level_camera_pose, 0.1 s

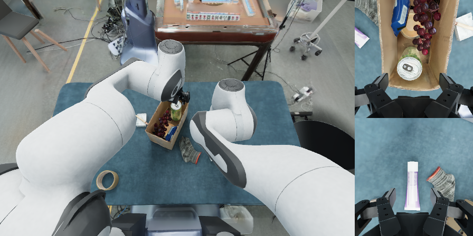R 169 692 204, 5 98 -19, -94 -2 -35, 58. L -13 661 386, 1 100 4, -93 0 36, 85. Camera 862, 0 91 40, 100 0 0
R542673301505598481406498465058 L497665347501600504407500536085

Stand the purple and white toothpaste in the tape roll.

R542692304518584449406500467058 L476662338501600500403501526085
